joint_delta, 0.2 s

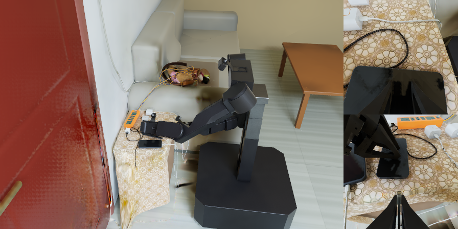R joints 9 -9 34 -92 12 -43 29, 368 -40 30, 86 -16 -49, -18 -98 -1, 6. L joints 52 -3 -52 35 6 -67 -6, 491 -51 23, -9 -71 -69, -99 11 2, 28. Camera 162 1500 1239, 11 -82 -56, -99 -14 0

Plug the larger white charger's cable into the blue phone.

R478507511526479483491494 L504503491488488508510501
